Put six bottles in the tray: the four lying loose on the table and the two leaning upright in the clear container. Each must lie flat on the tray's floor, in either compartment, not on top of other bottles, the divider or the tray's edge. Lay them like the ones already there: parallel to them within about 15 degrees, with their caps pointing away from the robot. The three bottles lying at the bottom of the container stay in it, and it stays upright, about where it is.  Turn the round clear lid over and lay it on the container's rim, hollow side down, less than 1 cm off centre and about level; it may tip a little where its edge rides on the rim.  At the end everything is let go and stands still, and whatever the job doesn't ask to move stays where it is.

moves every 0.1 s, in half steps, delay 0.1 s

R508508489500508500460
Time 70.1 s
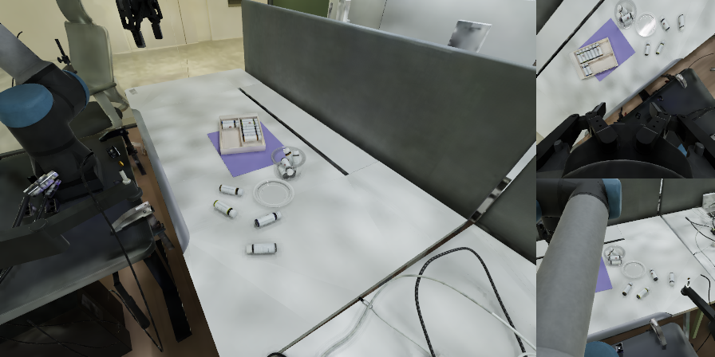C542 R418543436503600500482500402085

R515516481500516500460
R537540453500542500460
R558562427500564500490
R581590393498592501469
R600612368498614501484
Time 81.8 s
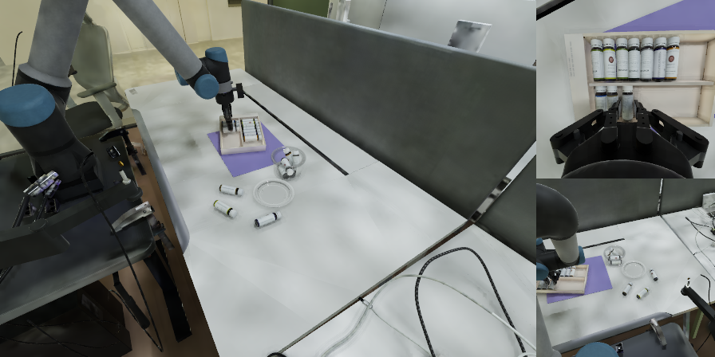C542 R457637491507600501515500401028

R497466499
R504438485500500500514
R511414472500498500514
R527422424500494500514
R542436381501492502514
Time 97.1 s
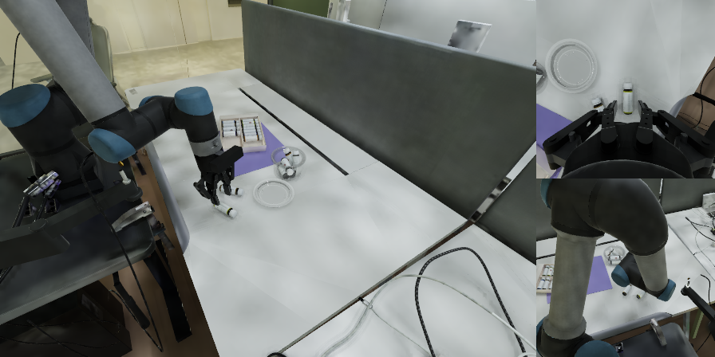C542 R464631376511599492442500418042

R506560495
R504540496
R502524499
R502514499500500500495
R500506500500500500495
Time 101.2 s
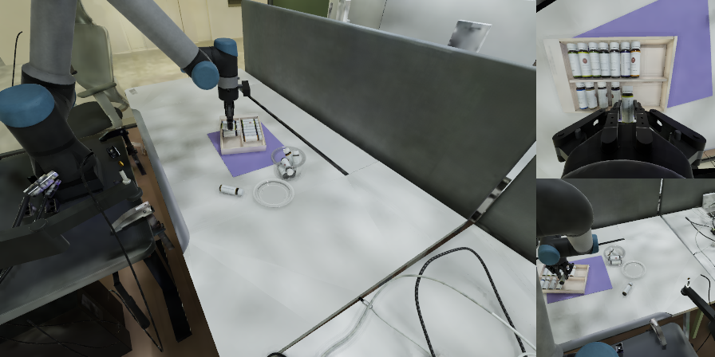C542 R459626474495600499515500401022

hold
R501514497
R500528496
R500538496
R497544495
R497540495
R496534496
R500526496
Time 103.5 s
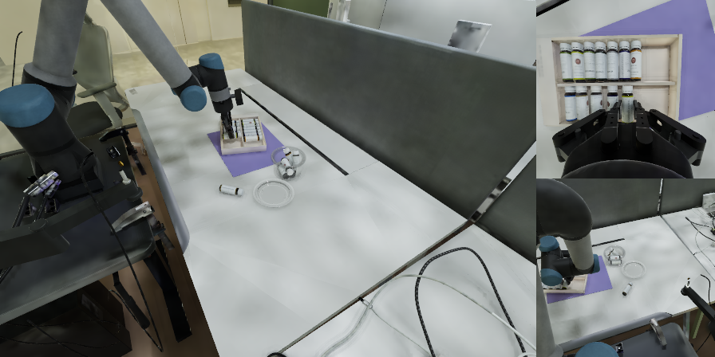C542 R460637474514599502515500401025

R495490498
R495472498
R497444490500502500514
R502418481500504500514
R508420440499510503514
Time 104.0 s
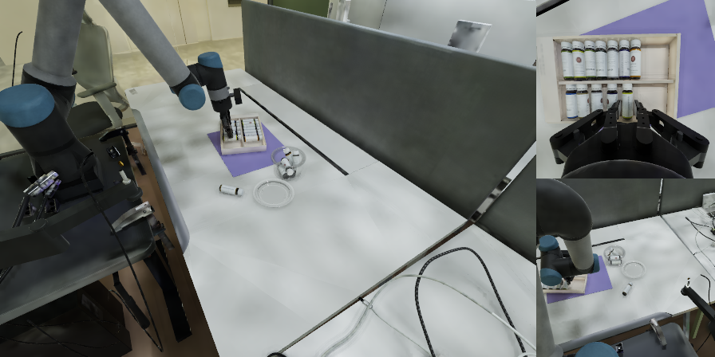C542 R459635473514599502515500401028

R514430402500516504514
R519448357499522507500
R521460327500528509500
R523470308500532509500
R524476296501534511500
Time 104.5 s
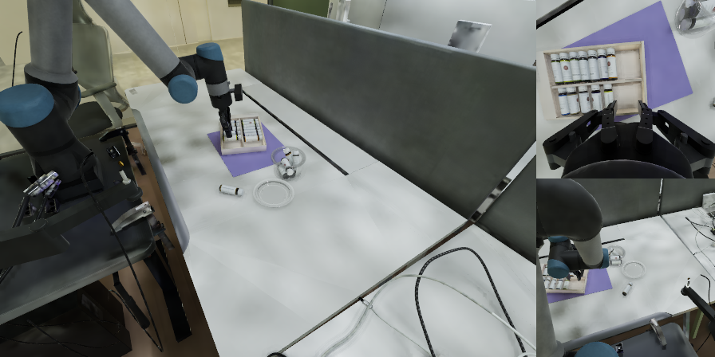C542 R461626458511599500506500400042

R523482290501534511500
R524486287503536510500
R523492285503536510500
R523496285503536510500
R523506294503534510500
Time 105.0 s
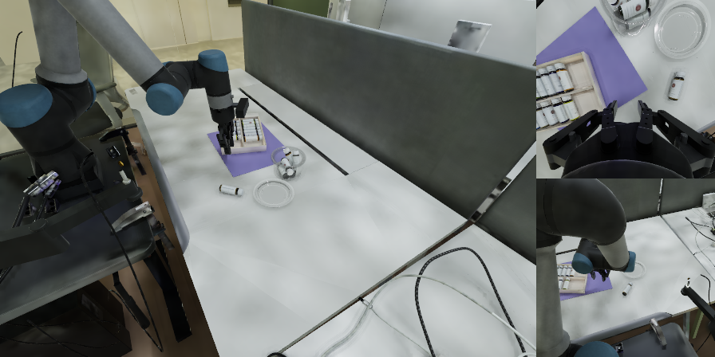C542 R464624427505600499488500401042

R523514302502532508500
R519520339501524506500
R516524374500518504500
R510520417501512502500
R508512449501506502500
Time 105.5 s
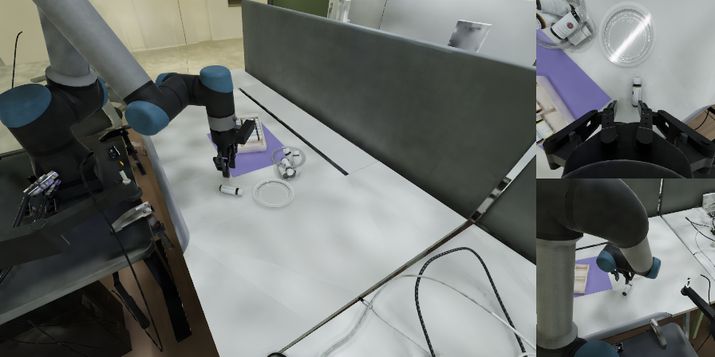C542 R467626400500600500473500404042

R508506471
R505502484
R506500490
R506498495
R504498496
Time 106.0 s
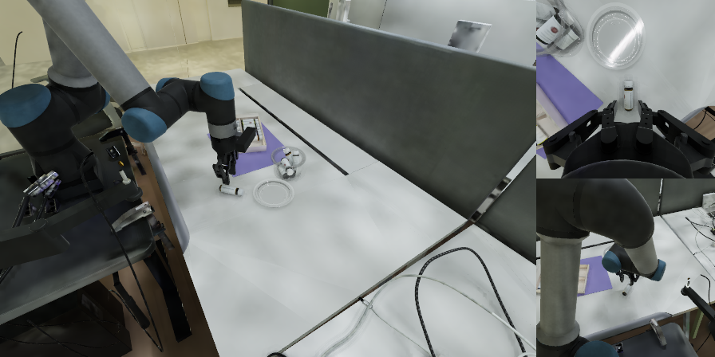C542 R468628396499600500471500404042

R504498498
hold
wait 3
R498518501
R498534501
R497560499
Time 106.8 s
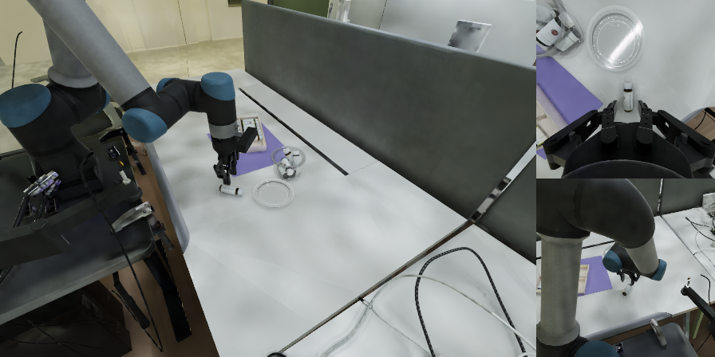C542 R468628395500600500471500404042

R497582499
R497576499
R496564500
R496544500
R496528500
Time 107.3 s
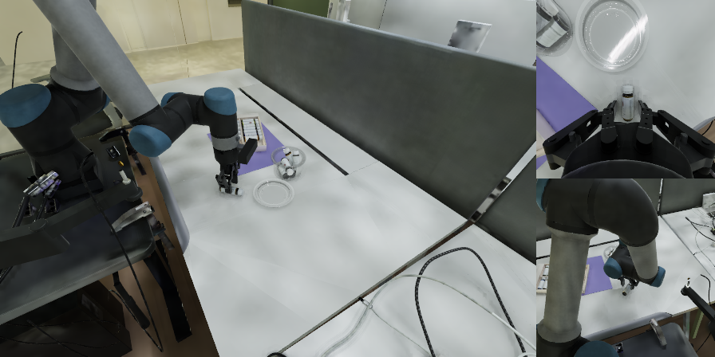C542 R469638395500600500471500404042

R496516500500500500495
R496508500500500500495
R496506500500500500468
R496504500500500500468
R496502500500500500472
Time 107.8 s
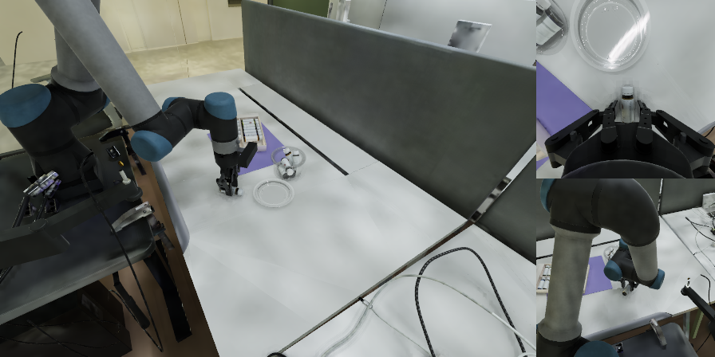C542 R468640395500600500471500404037

R496500500500500500473
R498500501500500500486
R498496501500500500488
R498478501500500500488
R498462501500500500488
R500430509501498502490
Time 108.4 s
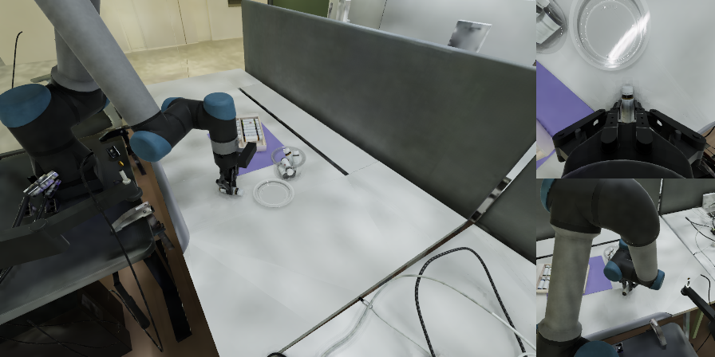C542 R468640395500600500471500404022

R504404518501496502490
R514404560500488504490
R527412600501480506490
R538426644501472511490
R545438676502466513490
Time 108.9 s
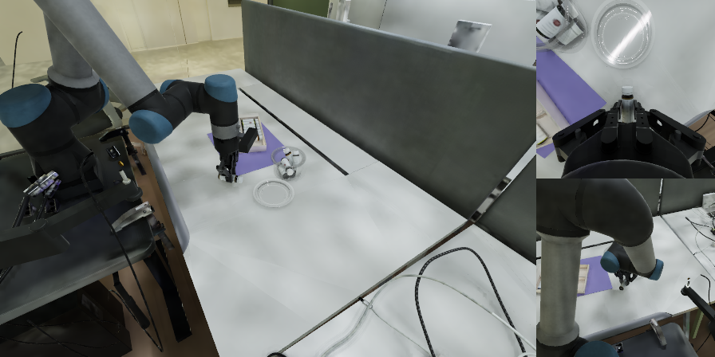C542 R469629401498600501475500403022

R548450697501462515490
R550458710501460515490
R550472719502460517490
R549482721500458518490
R548498715500460518490
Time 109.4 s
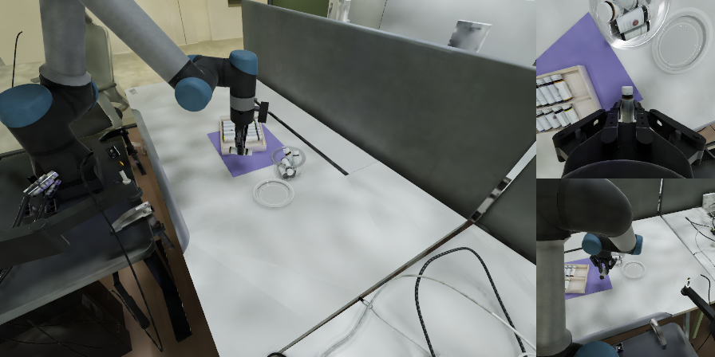C542 R475623429489599500494500400022

R545510710499462516490
R538518671499470512490
R529524635500478509490
R520518590500486504490
R511512555499492503490
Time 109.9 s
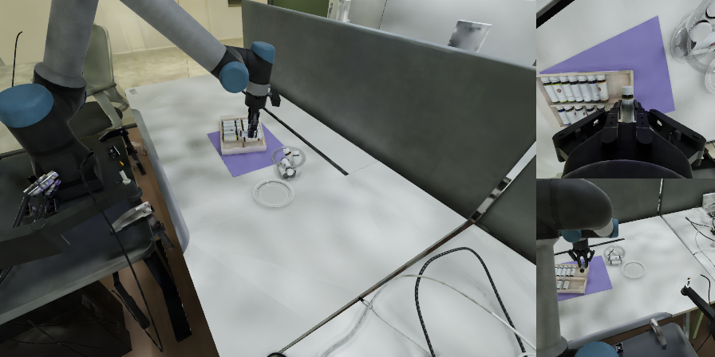C542 R482625457482598498512500401022

R506506530
R504502518
R503498510
R504498507
R502496504
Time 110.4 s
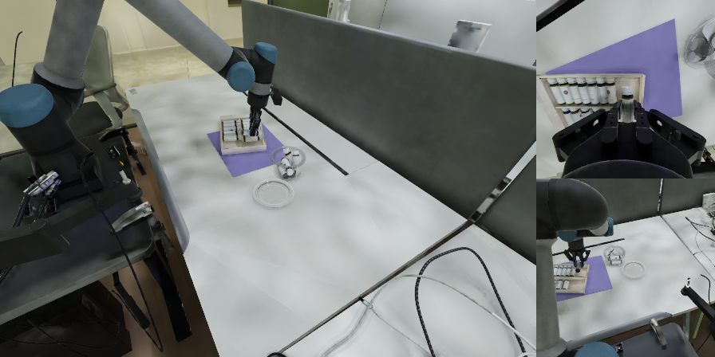C542 R482626462481598497515500401022

R503496501
hold
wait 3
R502516499
R505530497
R505540497
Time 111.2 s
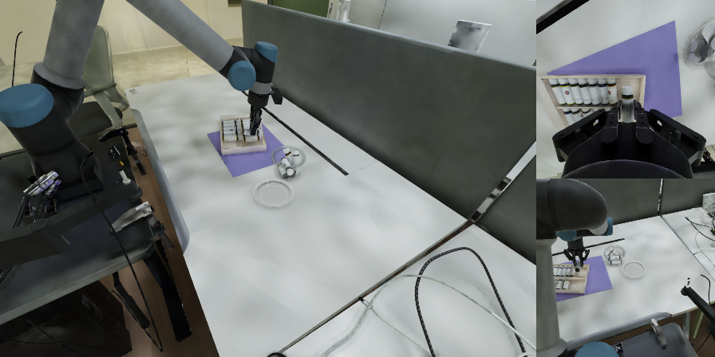C542 R483626462481598497515500401022

R503546496
R501542497
R498536496
R501528497
R503522496502500499490
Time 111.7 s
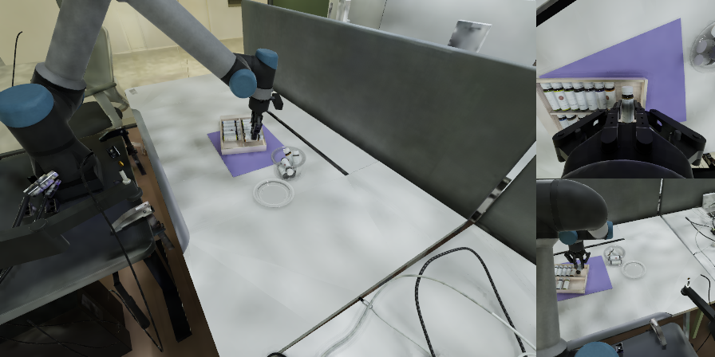C542 R484631462482598497515500401022

R505518497501500497490
R505514497502500495490
R505514497502500490490
R504514498503500487490
R501518497503500479490
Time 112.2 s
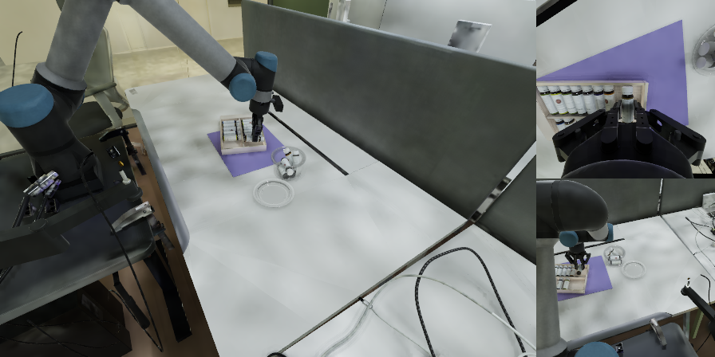C542 R485633462484599497515500401022

R496520497505500473490
R492518497505500473490
R487516497505500473490
R487510497504500480490
R488504499503500487490
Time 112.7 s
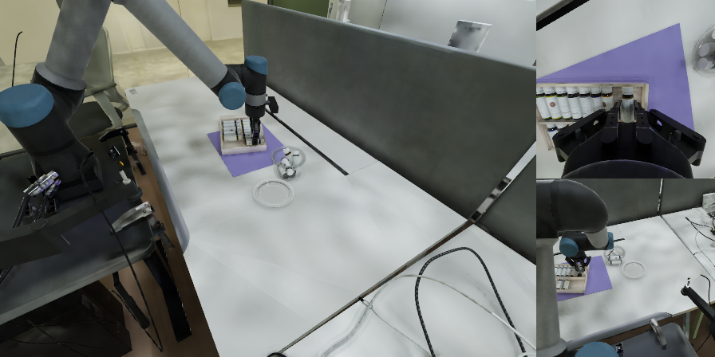C542 R484637462496600499515500401022

R491500500501500493514
R494498501501500497506
R496498500499500498506
R496498500500500500506
R496482500
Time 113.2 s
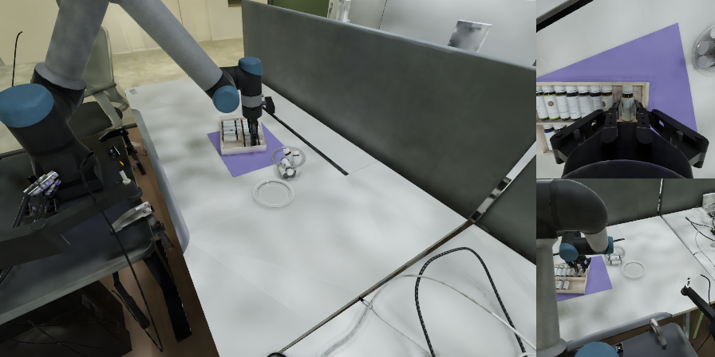C542 R483637462500600500515500401028

R498466501
R500424500
R500388500
R515378486499486494507
R530378470501472488507
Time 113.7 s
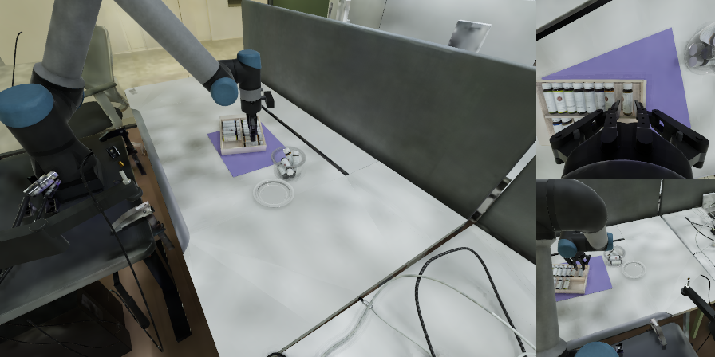C542 R483630462500600500515500401028

R562398436502440477507
R592416406501412466507
R616436378503386456500
R632450361507368450500
R641468352514356446500
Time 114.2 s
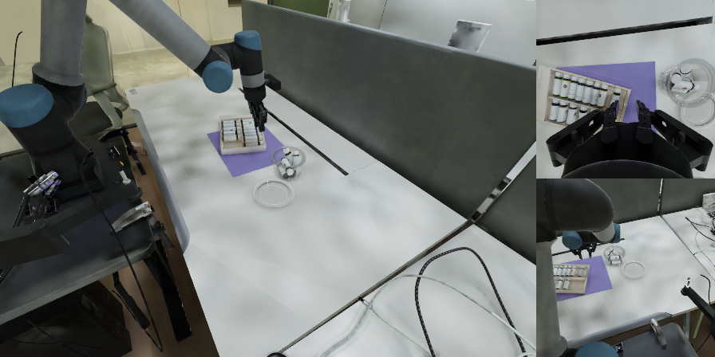C542 R492616452512599503546497411035

R645480346522348445500
R639502351526356449500
R630520358528364453500
R610534379523390462500
R590542402518416469500
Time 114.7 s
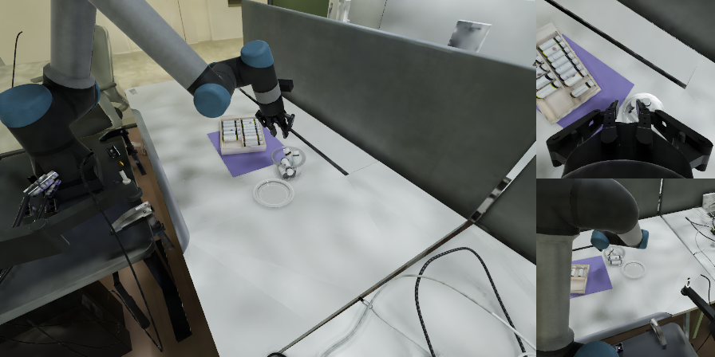C542 R510613433525593526590488458035

R562536431512446479500
R537528457507470488500
R522518476504484494500
R511512486504492498500
R507508492
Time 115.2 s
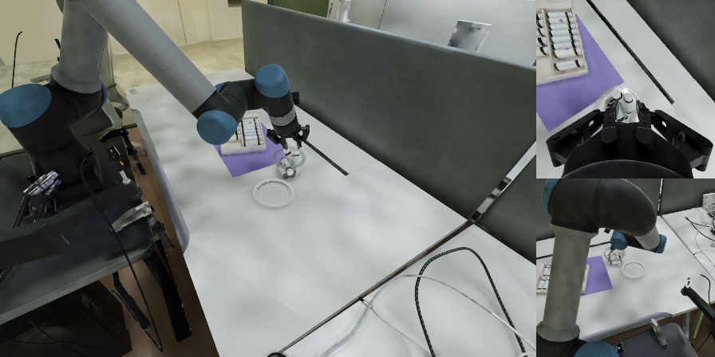C542 R519617424526589539597479484035

R504506494
R504506496
R503504496
hold
hold
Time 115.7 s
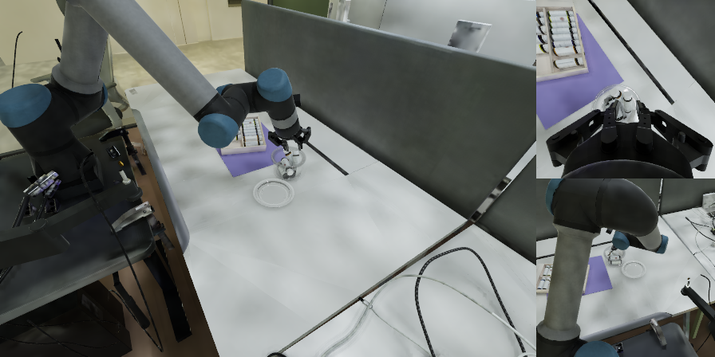C542 R520618423525588540597479486035

hold
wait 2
R502510508500502500490
R504520513500502500490
R510534520500502500490
R512546525
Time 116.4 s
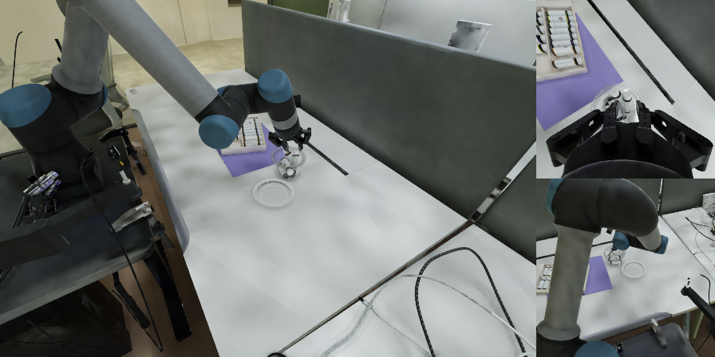C542 R520619423525588540597479485031

R512542523
R510536520
R507526514
R504518509
R504510507
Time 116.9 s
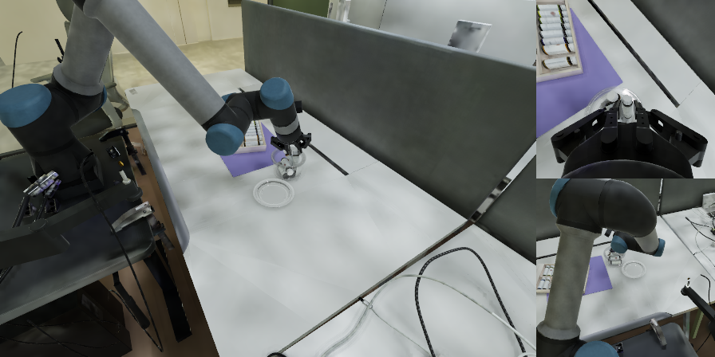C542 R522625426525588540597480484025

R502506504
R502504504500500500485
R501502502500500500485
R501500502500500500485
hold
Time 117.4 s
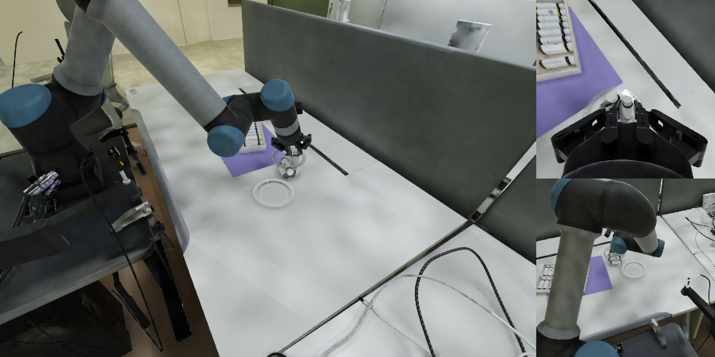C542 R522626426525588540597480484022

R498488501500500500491
R496478500500500500491
R495452498500500500491
R495426498
R495384498
R495350498
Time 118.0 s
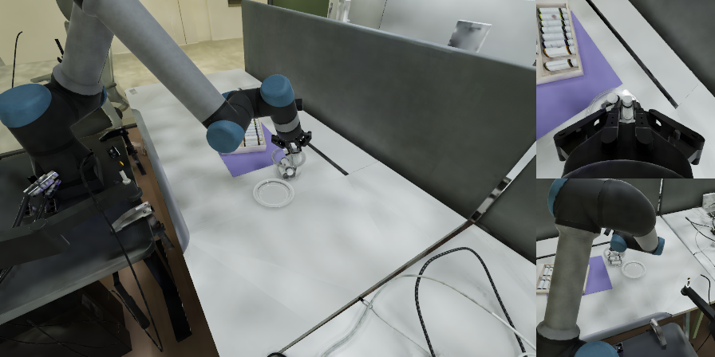C542 R522622426525588540597480484019

R479354512491512504490
R465368524481526512490
R430404552461554526490
R397434575443578539490
R365466598429600555490
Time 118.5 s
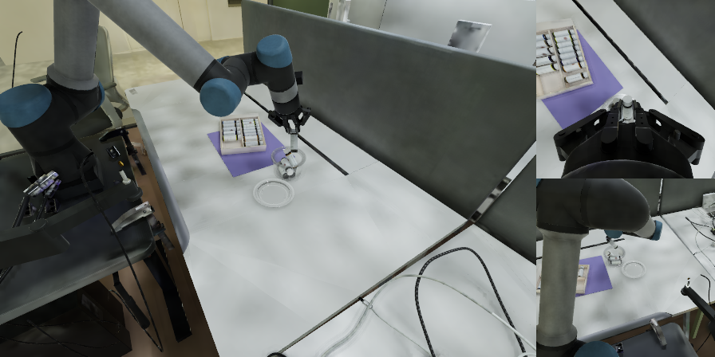C542 R518604430523592531596484476019

R342488614421616566490
R332514621420620577490
R328536625424624585490
R329564624434622593490
R329586624444622599490
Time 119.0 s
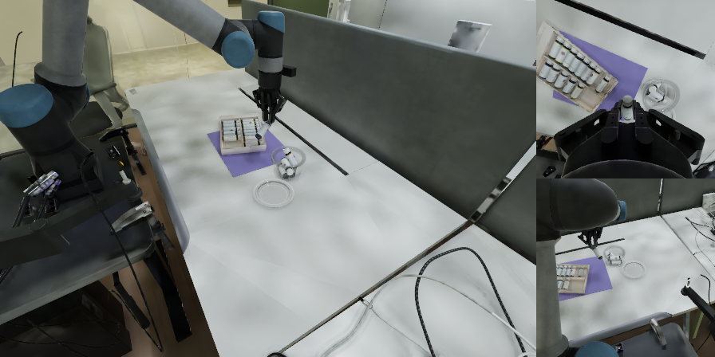C542 R496605446492599490571499430019

R345602615454610592490
R360610605463596583490
R393596582475570562490
R419584562482550545490
R448556539489530528490
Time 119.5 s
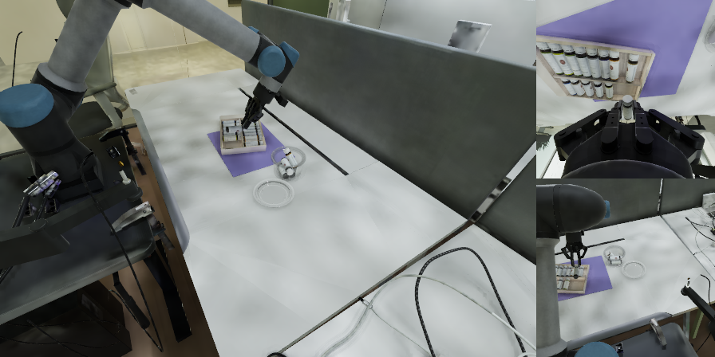C542 R474619463443581487525501403019

R469536524495518516490
R484518512497508508490
R492508506
R495504503
hold
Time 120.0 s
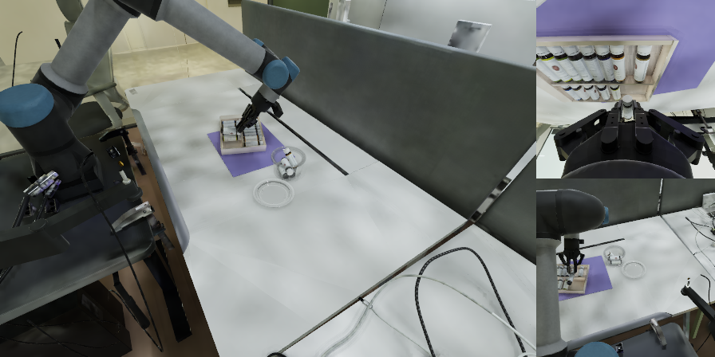C542 R469625467435576490515500401019

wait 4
R500512500499502503490
R502524499500502504490
R502532499499502507490
R503538501
R504534500
R504528500
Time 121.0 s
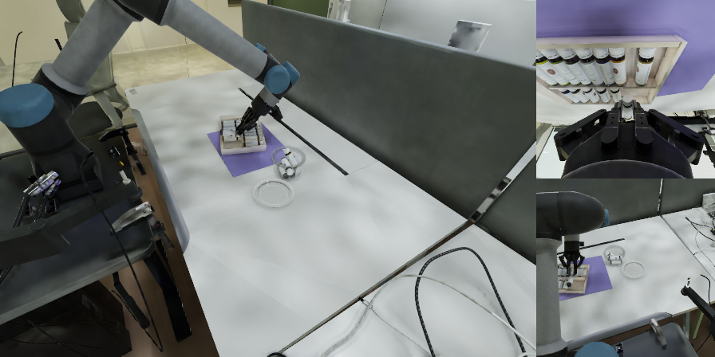C542 R469629467433574490514500401019

R508520498
R511516499
R511510499500500496490
R513506498501500493490
R511506499502500486490
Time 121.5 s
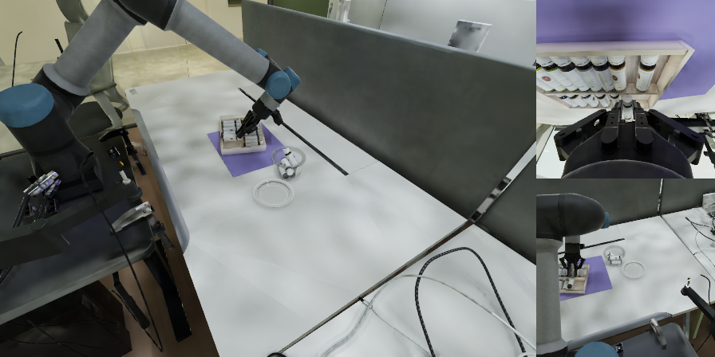C542 R469632467432573490514500401019

R508504498504500480490
R505502497505500473490
R504500498504500467490
R504500498504500467490
R502498499503500470490
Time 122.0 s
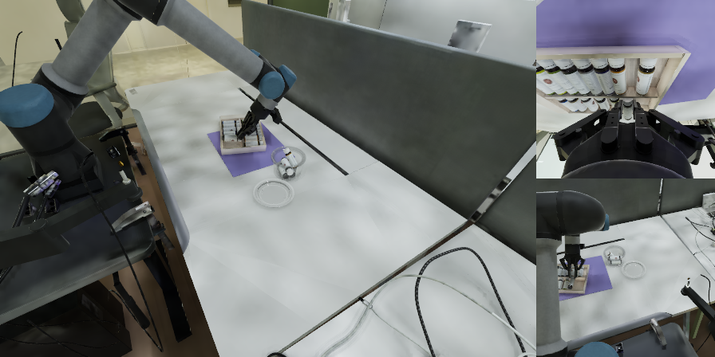C542 R470634467440580492514500401019

R502498499502500477490
R504496498503500483490
R504494498502500490514
R504494498501500493509
R504494498500500496509
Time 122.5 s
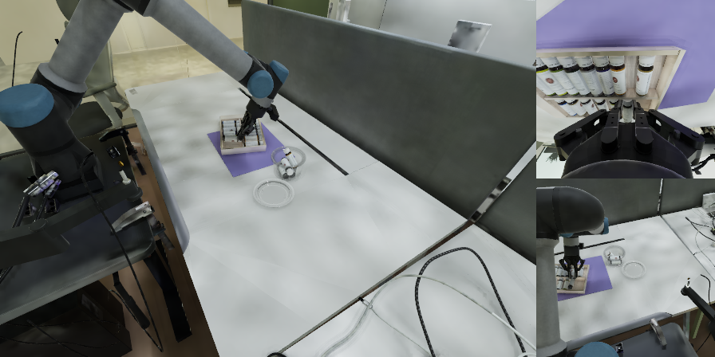C542 R469634467449586493514500401019

R504494498501500497509
R504476498
R504460498
R508428494500494496507
R513402489501488493507
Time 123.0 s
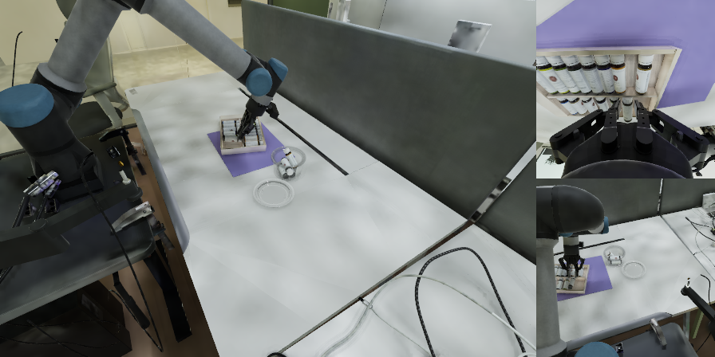C542 R470632467450586493514500401028

R536404464505456475507
R561412443508428458507
R586432417515396439500
R604446399518372424500
R617458389525358416500
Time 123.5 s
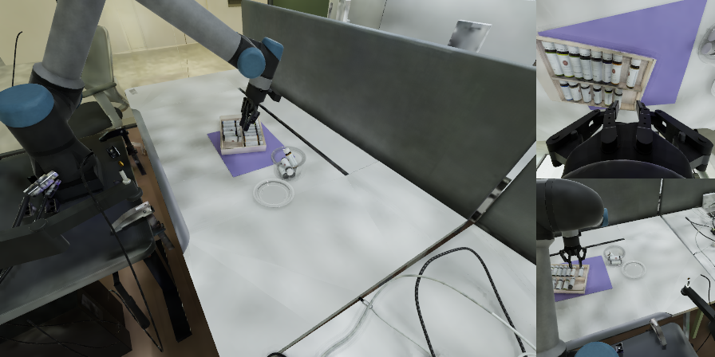C542 R476620461467593486539500408035

R623462383533350413500
R624470381546346417500
R621476380555342422500
R621484380570338430500
R623490379581332433500
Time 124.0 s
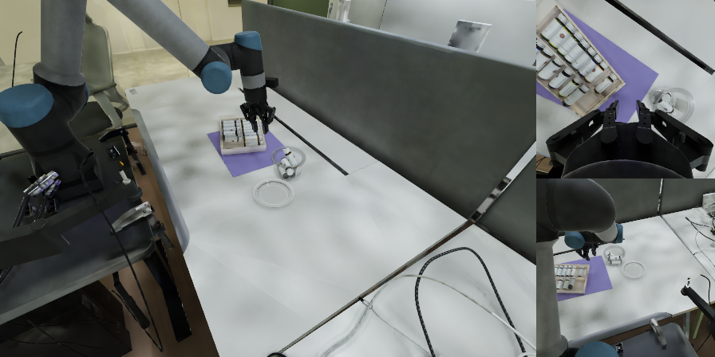C542 R493616445513599499588488454035

R621504380586336440500
R620516378589340445500
R607528391579364452500
R594534402567388460500
R575530421553418467500
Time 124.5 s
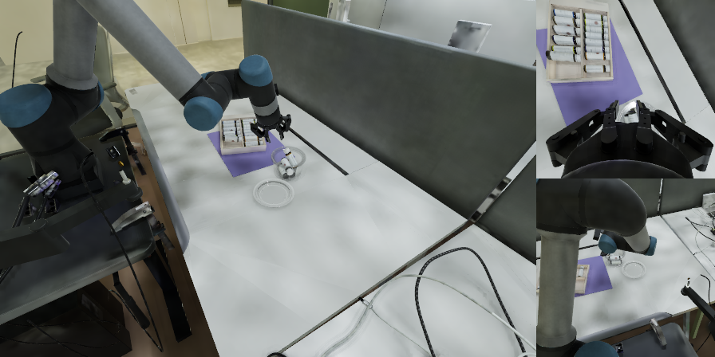C542 R506617433518589542596475510035

R555522439539446476500
R534516461525470483500
R521510479513486491500
R510508488507494496500
R506508495
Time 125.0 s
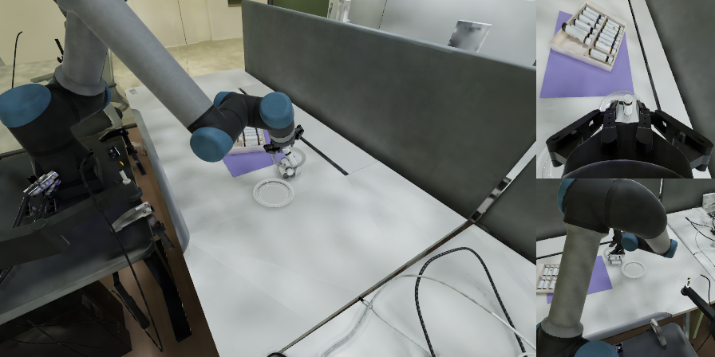C542 R513619425514577563586460530035

R504508496
R504506498
R502504499
hold
hold
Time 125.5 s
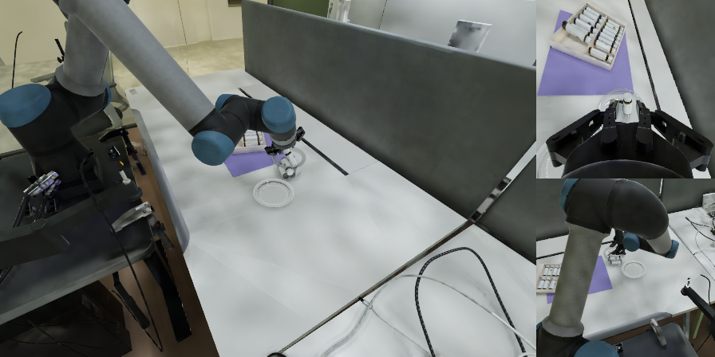C542 R514620424513576564586459531035

hold
hold
R496488504498504501465
R492476506496508502465
R467472523490530507465
R443470542482552513490
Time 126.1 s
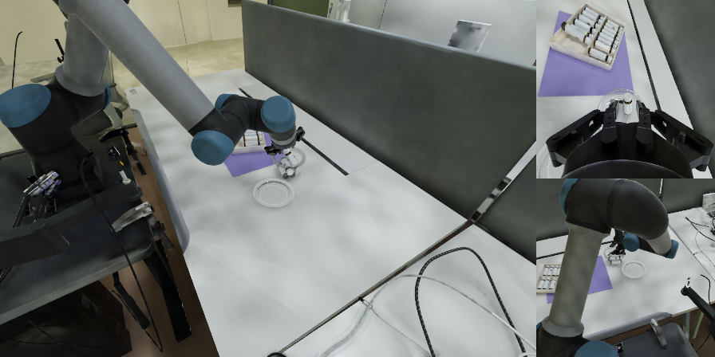C542 R514619425514576563587460529029

R407474568472588520478
R376480588465616528492
R353486604461638535500
R335490613460654540500
R323500621463668547500
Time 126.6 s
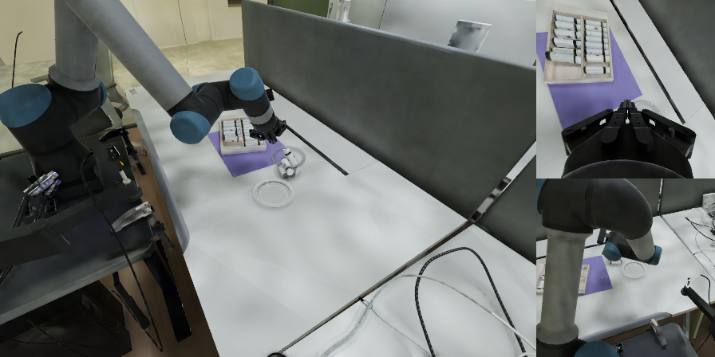C542 R501617434526587543596474496001

R311508627467678554499
R303520633475688562499
R294532638480696568499
R297542636484690566499
R300550632487682564499
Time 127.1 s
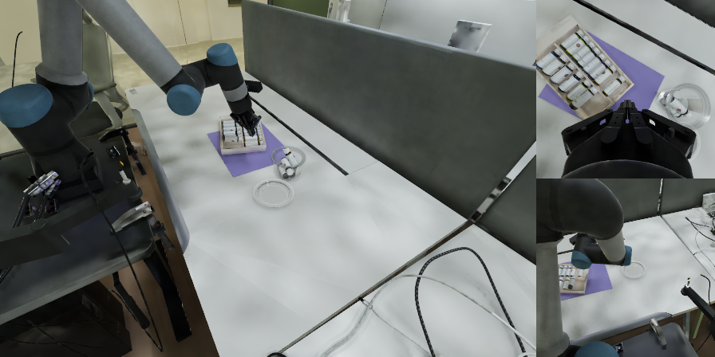C542 R481619448523596515578491438001

R321552617489656555499
R347550600491630545499
R382538576492598533499
R418528551493566521499
R452516528495536512499
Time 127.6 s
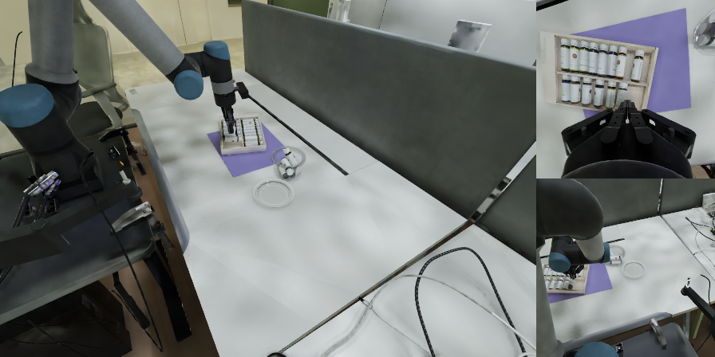C542 R460626463504600502526501403001

R476508514496518506499
R487504506499508503499
R495502503
hold
hold
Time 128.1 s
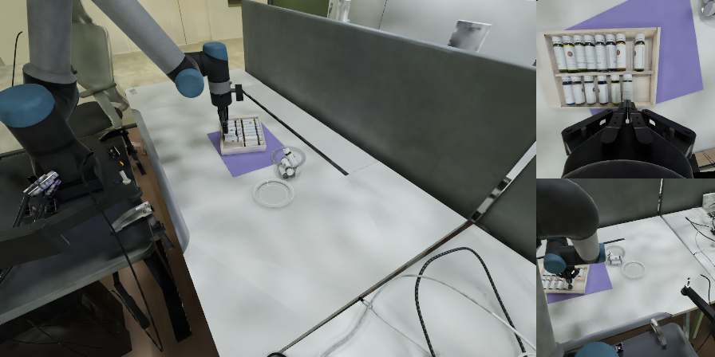C542 R456627465500600500513500401001

hold
hold
R500502500
R500504500
R500506500
R500508500
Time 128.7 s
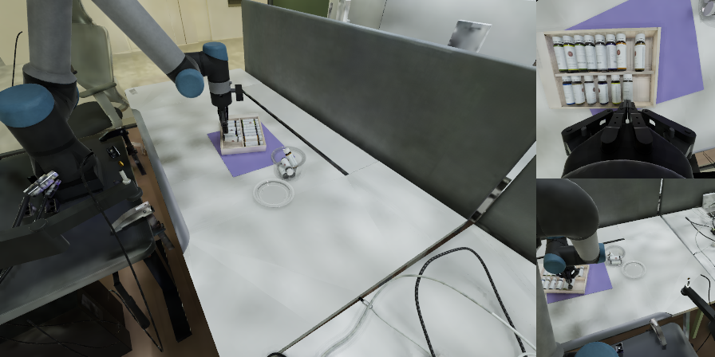C542 R456627465500600500514500401001

R499508498
R499508498
R499508498
R499508498
R500508500
